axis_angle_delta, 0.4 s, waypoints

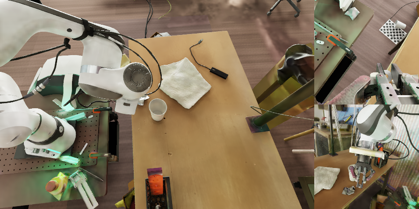R 321 132 200, -27 41 -87, 80 59 3, 18. Camera 448 -244 825, 2 45 -89, 100 -6 -1

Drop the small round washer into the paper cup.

position: 13.3 -6.9 5.2; rotation: -0.84 -0.54 -0.05 26.2; gripper: 0.0
